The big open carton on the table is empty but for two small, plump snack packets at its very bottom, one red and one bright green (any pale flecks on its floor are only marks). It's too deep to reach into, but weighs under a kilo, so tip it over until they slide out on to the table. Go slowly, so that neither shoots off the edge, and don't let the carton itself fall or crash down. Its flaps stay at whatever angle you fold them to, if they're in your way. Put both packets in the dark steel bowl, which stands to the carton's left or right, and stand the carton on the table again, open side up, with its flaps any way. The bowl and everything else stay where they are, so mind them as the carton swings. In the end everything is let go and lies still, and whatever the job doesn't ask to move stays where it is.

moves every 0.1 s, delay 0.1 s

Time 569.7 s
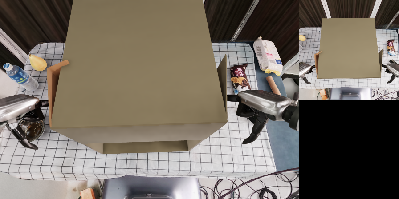C566 R555623287440570461458514590106e586540212 L431621284547582467537515592102e405536214

R501499502
R501499502
R500497503 L501502497499500501500
R500495505501500501500 L502504496498499501500
R498496504 L503504496
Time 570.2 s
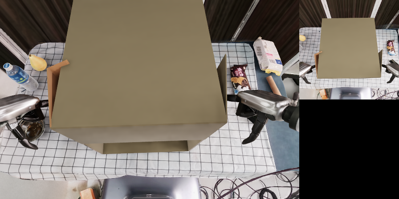C566 R555623287441570461459515590106e586540212 L432621284547582467536516592102e405536214

R495496503 L503504497
R493496502 L503504497
R492496501 L504503497
R490496501 L505503497
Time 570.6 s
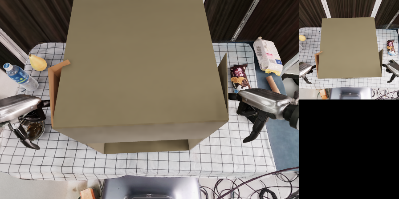C566 R555623288441571462459514590106e585540212 L432621284547582467536516592102e406536213

R489496500 L506503496
R489495502 L506503499
R489495505501499503500 L505502502500501499500
R488495509503498503500 L505502506501501499500
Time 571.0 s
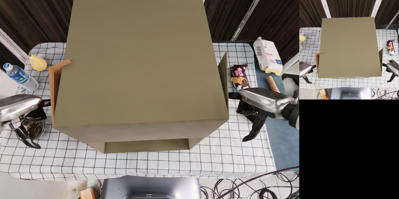C566 R555623289441572463461514591106e585540212 L433621285546583468535516592102e406536214

R488495511503498503500 L505502508501500499500
R488495512502498503500 L504502510502500499500
R488496513503498503500 L504503512
R487497514503498504500 L504503513502500499500
